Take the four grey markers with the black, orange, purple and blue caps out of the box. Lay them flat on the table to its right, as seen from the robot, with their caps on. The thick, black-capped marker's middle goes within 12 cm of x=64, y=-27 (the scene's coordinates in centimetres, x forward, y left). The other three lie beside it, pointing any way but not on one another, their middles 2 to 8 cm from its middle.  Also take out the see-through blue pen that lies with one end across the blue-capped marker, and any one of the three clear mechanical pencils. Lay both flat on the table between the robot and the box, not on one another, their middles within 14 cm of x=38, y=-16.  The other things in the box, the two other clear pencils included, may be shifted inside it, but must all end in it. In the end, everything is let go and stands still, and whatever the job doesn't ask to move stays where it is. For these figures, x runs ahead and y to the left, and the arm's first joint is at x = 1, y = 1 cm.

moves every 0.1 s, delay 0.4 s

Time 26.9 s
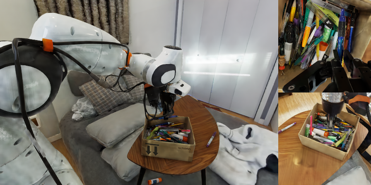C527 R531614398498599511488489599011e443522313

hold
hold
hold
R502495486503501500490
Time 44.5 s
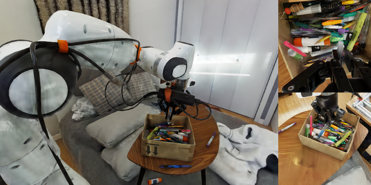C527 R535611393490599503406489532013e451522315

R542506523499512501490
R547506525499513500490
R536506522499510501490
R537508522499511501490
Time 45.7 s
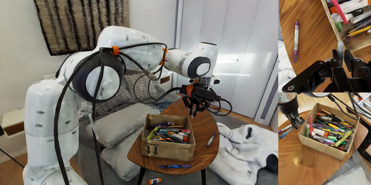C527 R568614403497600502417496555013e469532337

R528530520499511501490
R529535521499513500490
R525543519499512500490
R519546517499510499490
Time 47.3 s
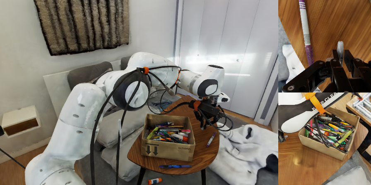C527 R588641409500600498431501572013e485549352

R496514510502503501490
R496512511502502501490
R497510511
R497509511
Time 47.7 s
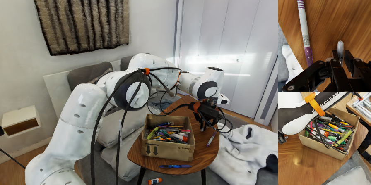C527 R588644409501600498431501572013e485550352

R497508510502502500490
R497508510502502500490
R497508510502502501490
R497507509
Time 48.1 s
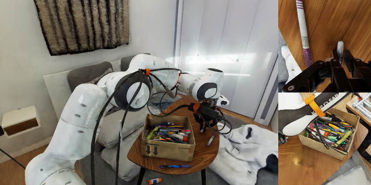C527 R588645409500600498431501572013e485550352

R498505506
R499503504
R500503502
R500502501
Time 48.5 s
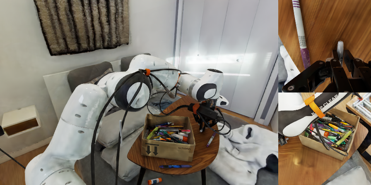C527 R587646411500600500431500573013e485550353

R501502500
R501502500
R501502500499500500516
R501502500499500500516
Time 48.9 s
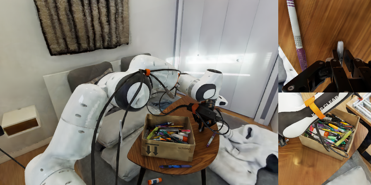C527 R587646412500600501432499573013e485550353

R501502500499500500515
R502499499499500499508
R503499497
R503499496
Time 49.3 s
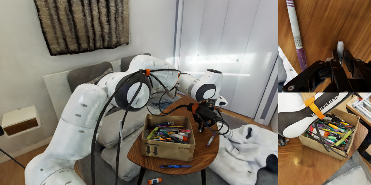C527 R587647412499600500432499574016e485551353

R503499496
R503499497
R502499497
R501499498
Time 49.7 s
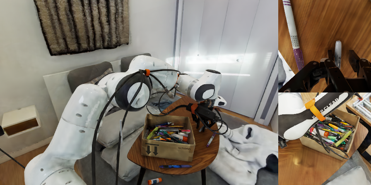C527 R586647413500600500432500573028e485551354

R501499498
R499477498499504501500
R498455497498507502500
R489437493496514505489
R479427489495518506489
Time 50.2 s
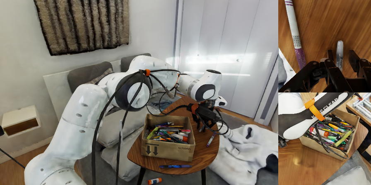C527 R587647412500600500432500574028e485551354

R466428481494521507491
R457433475493522507500
R452446473493521507500
R450456472494519507500
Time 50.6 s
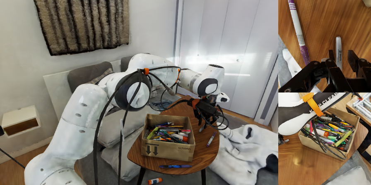C527 R587641412498600499438500578026e486551353

R451467472495517506500
R448474470495516506500
R446478469495516507500
R444480469495515507500
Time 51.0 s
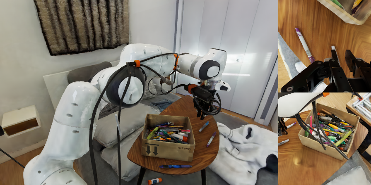C527 R578621407490599494459501591017e481545350

R443483468496515507500
R441485467496516506500
R441487468496515506500
R439492468496515506500
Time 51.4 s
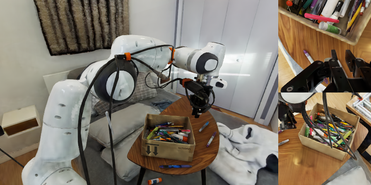C527 R568614401484598492475504597017e476539345

R438496468496515506500
R440499468496515506500
R441507470496515506500
R443513472496515506500
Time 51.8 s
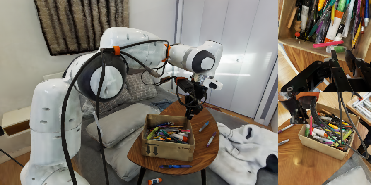C527 R556612394478597491492508599017e469533339

R448517475497514505500
R460513481498509503500
R468514487499506501500
R474514491500504500500
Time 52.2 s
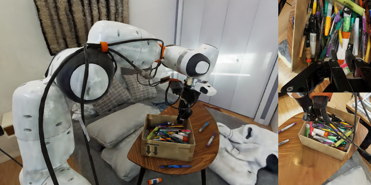C527 R543613387470595490508513599017e464528331

R477514493
R479513494
R480510495501501500500
R481506496
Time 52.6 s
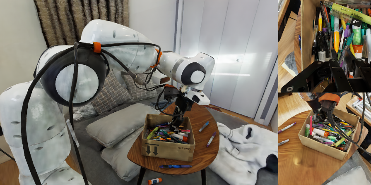C527 R535619382465593491519517597017e461526327

R482504497
R483503498
R483503498502501500500
R483502498
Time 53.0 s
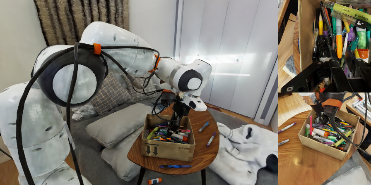C527 R532625381464593491521518596017e460525326

R484499499
R485497500
R486495500
R487494501
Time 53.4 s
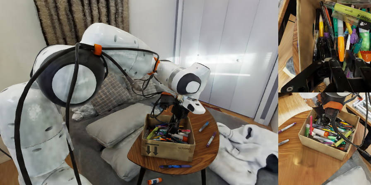C527 R531628380464593490522518596017e460525326

R487494501
R487494501
R488494500
R492495499
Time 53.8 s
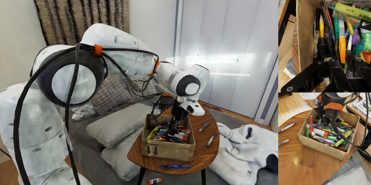C527 R531629380464593490522519596017e459525325

R496497499
hold
R501502499
R502503500
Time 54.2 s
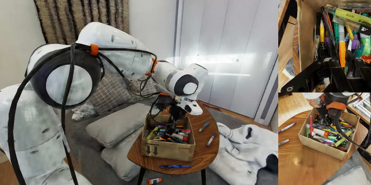C527 R528628380464593492522517596017e458525323

R503502500
R503501500
R503501500
R503501500
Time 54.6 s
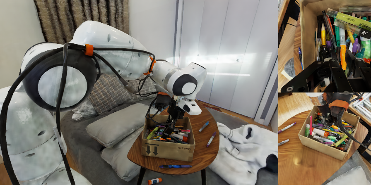C527 R527627380464593493522516596017e457524321

R503501500
R503501500
R503501501
R503500501
R502499501
R502499501
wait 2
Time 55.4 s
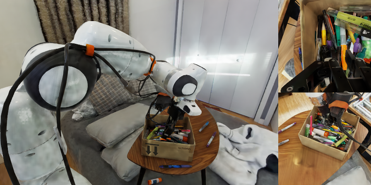C527 R527627380464593493522516596017e457524322

hold
hold
hold
R497504498
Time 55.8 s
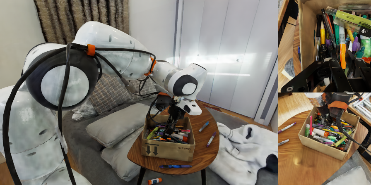C527 R527627380464593493522516596017e457524322

R495508498
R494510497
R494510497
R494509498
R495507499
R496506499
R497505499
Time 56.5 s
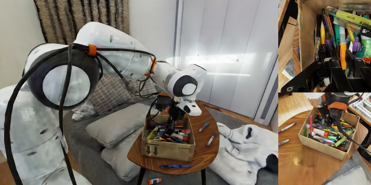C527 R527628380464593492522517596017e458524323

R497505499501499499483
R497504499501499499483
R497504499501499499487
R497504498501499499492
